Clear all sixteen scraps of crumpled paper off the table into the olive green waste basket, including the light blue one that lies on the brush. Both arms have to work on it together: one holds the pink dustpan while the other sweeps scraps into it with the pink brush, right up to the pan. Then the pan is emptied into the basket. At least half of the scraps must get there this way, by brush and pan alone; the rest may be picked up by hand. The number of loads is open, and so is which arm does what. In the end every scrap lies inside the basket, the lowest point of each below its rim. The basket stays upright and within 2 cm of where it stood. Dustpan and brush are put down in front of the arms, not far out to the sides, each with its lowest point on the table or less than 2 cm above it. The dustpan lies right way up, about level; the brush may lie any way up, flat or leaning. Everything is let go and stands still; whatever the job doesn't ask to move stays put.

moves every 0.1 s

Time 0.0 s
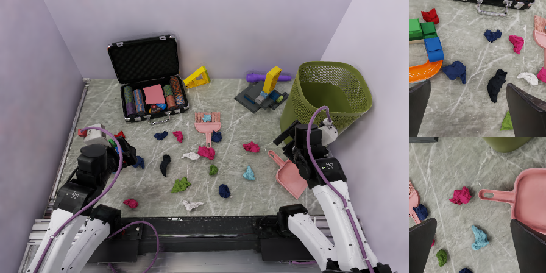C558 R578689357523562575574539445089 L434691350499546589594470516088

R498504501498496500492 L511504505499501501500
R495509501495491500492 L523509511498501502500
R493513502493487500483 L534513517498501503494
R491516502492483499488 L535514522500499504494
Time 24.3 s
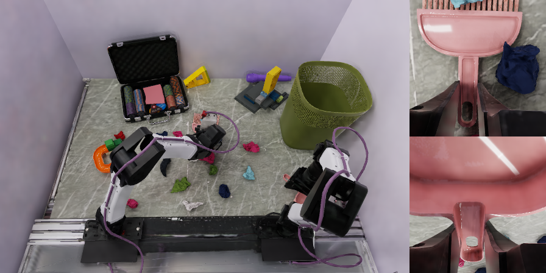C558 R588732336490599489432485428025 L505736390502562578600506492021

R496480496507474494490 L486437498503508495490
R496478497509472494490 L478439494505513493490
R498482497506478495490 L479447497507512493490
R499485498505480495490 L476455498508514492490
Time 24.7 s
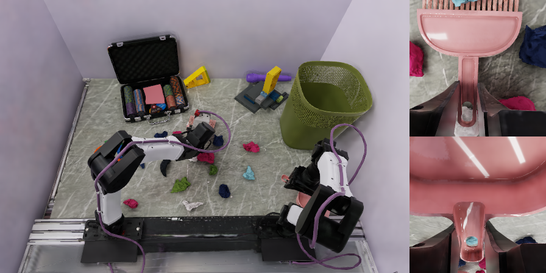C558 R586727335495600496451494413025 L496729382510568573598507480021

R499485499505482495490 L480459499509517491490
R500486501505484495490 L482462498509516491490
R502488502505471496490 L480457498510518490490
R504491503503459497490 L484453501512520489490
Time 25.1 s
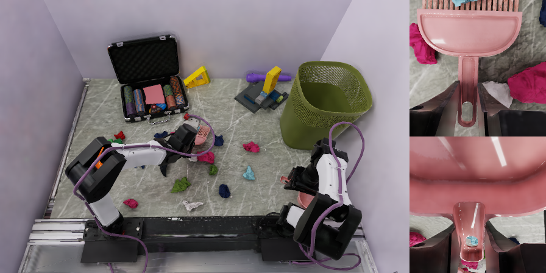C558 R584725334496600499467498405025 L486730376521571567594505466021

R504493504502457497490 L486457500512519490490
R505494505502450497490 L482459499511519491490
R505495506504446497490 L482460497511521491490
R506495507504450497490 L483463498511519491490
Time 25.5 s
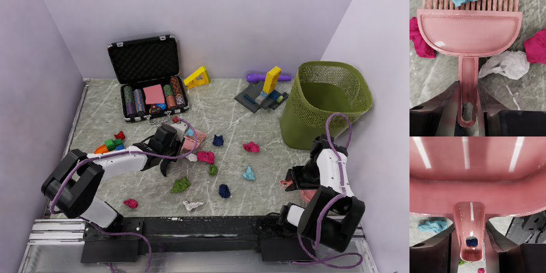C558 R583725332495600496511496401025 L476728371534571562587501451021

R507495507504448497490 L480463495511521492490
R507495509505445497490 L480466492510523493490
R508495511506450497490 L481470491509521494490
R508496512506448497490 L477472488509522495490
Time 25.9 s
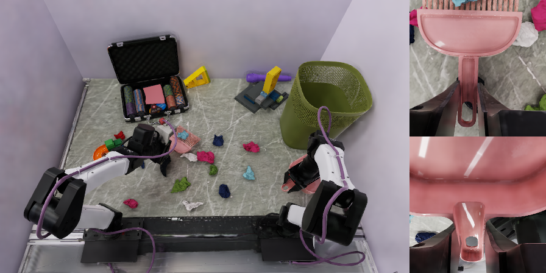C558 R583724331495600495551498414025 L467725367545569557580498440021

R509496512506446497490 L477474484509524496490
R508496512506451497490 L479476485508523496490
R508496513506448498490 L476476483508524496490
R508496513506446498490 L477478480508526496490
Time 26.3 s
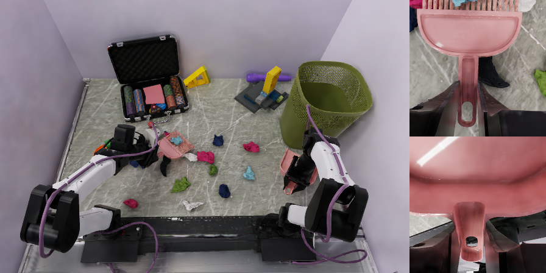C558 R583724330495600494587501451025 L457723361556568547567496426021

R508496514506451498490 L479479482508524496490
R507496515506445498490 L481477483509524497490
R507495515507439499490 L484474485510525496490
R506495516507431499490 L491471494511520496490
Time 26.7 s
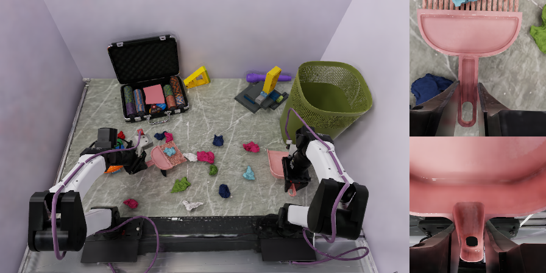C558 R584725330496600493600504500025 L448724354564569535554493416021

R506495516507427499490 L497472502511514496490
R506495515507425500490 L505475505510510496490
R506496513506424500490 L506476508510507496490
R508497510504444499490 L505476512510504496490
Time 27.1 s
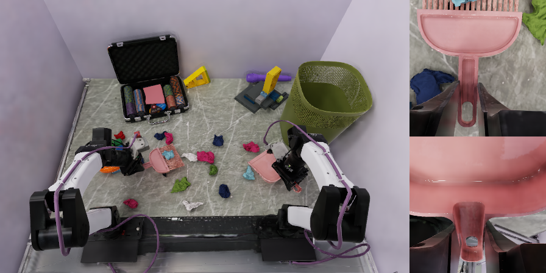C558 R585724332498600496577504563025 L447723352567568531547493412021

R510499506501464497490 L504475514510503497490
R524500505496482493490 L503478513509502497490
R537500505493490489490 L502483509507501498490
R537501505493494489490 L501491504504500499490
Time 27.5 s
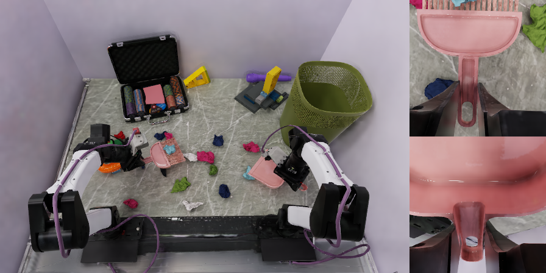C558 R591725332503599490563505577025 L448718355570563534545498410021

R538504509495495488490 L500497501
R537506515499495488490
R529516518502496490490
R521523520504497492490
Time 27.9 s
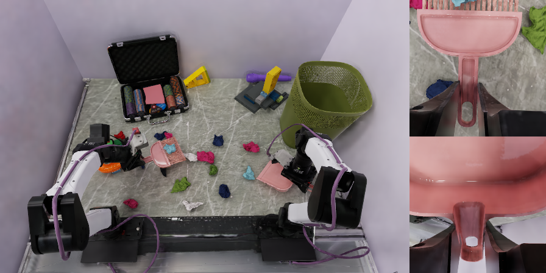C558 R600728332511598484563506578025 L448717355570563534544499410021

R511520517505496494490
R506517512504497496490
R505514509504498497490
R503512506502498498490
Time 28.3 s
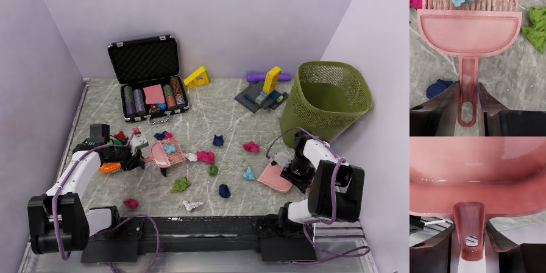C558 R601733333513598485562503579025 L448717355570563534544499410021

R502511503
R502508502500498498532
R502505502500499498532
R502503503500499498530
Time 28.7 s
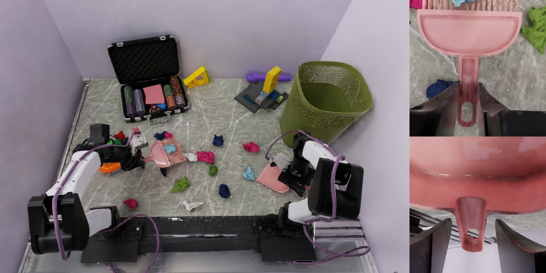C558 R601736333513598485561504579055 L448717355570563534544499410021

R502501504
R502501504
R502501504
R502501504
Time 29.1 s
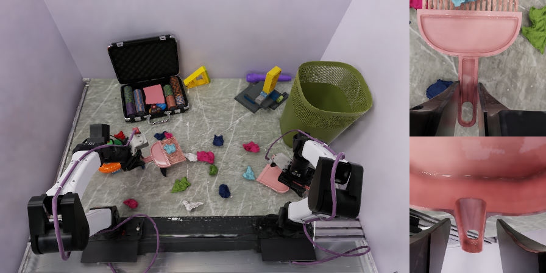C558 R601736333514598485561504579056 L448717355570562534544499410021

R501500503
R501500502
R499496502504499504500
R498493502507500509500
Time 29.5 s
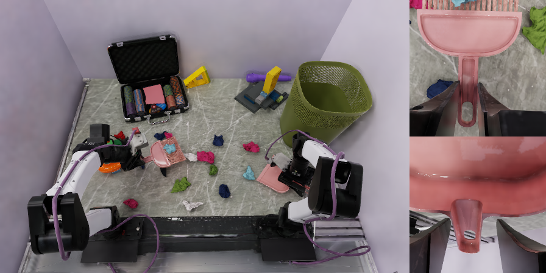C558 R602736334515598485561503579056 L448717355570562534544499410021

R498493501507500509500
R496493502510500514500
R492494503511499518500
R490496502513498522500
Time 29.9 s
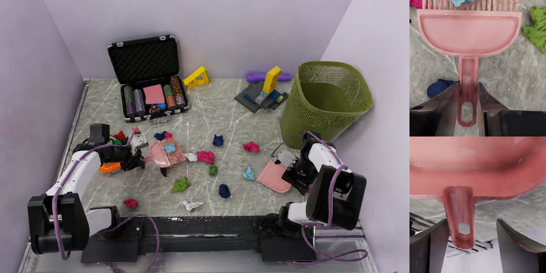C558 R603734335506600496562499578056 L448718355570563534545499411021

R488498502515498524500
R485499503516496525500
R483501504516496526500
R482500505517495526500
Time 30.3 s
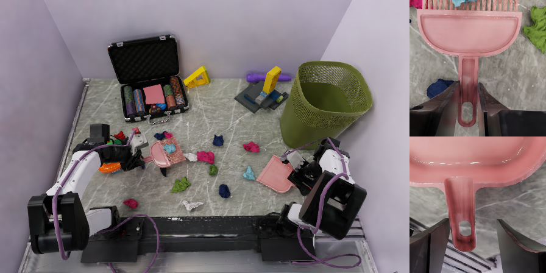C558 R603734334490599507563501577056 L448718355570563534545499411021

R482500507517495526500
R481499507518495526500
R481498508519495526500
R481497508519495525500
